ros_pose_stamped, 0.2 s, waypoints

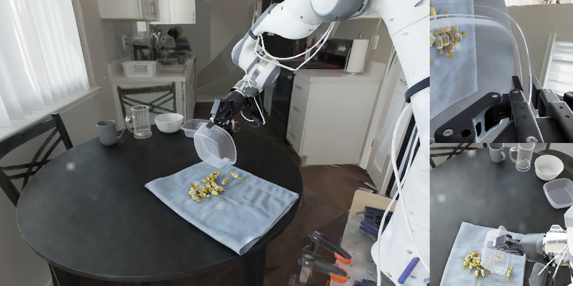R 591 -68 213, 14 88 -45, 7 45 89, 15. Camera 133 572 507, 52 -75 -41, -82 -57 0
pose: {position: {x: 0.5908, y: -0.0678, z: 0.2134}, orientation: {x: 0.068, y: 0.850, z: 0.520, w: 0.041}}
gripper: {position: 0.0151}

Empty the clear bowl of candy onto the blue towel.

pose: {position: {x: 0.5971, y: -0.1399, z: 0.1960}, orientation: {x: 0.078, y: 0.938, z: 0.337, w: 0.027}}
gripper: {position: 0.0005}
